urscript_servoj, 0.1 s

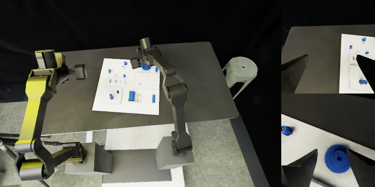R joints 14 126 99 -29 0 0, 537 -118 54, 53 13 -84, 24 -97 1, 50. L joints -1 70 73 -44 0 1, 352 246 265, 75 -1 -66, -2 -100 -1, 86. Camera -115 -49 865, 47 -3 -88, -8 -100 0
servoj([0.2498, 2.2050, 1.7294, -0.5133, 0.0087, -0.0050]) # right
rq_move(106) # right
servoj([-0.0146, 1.2234, 1.2727, -0.7714, 0.0033, 0.0103]) # left
rq_move(0) # left

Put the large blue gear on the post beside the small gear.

servoj([0.2426, 2.2001, 1.7169, -0.5060, 0.0092, -0.0042]) # right
rq_move(108) # right
